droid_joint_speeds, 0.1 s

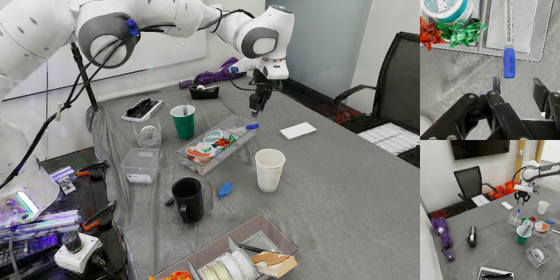R joints -16 58 20 -59 -9 110 60, 752 -29 142, -9 16 -98, 89 46 -1, 43. Camera 244 -727 617, 34 75 -57, 89 -45 -6

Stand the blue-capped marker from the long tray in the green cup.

[0.00, 0.01, 0.00, -0.02, 0.00, 0.03, 0.00, 0.50]
